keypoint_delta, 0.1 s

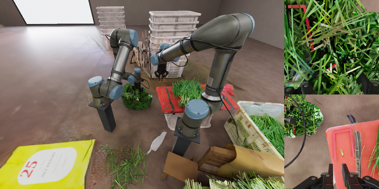R 175 602 924, 1 100 -1, 100 -1 -8, 20. L -56 896 1077, 0 100 0, 92 0 -40, 72. Camera 745, 0 65 76, 100 0 0

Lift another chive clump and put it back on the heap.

R500500500504500500495500500 L499458499464501516537501484
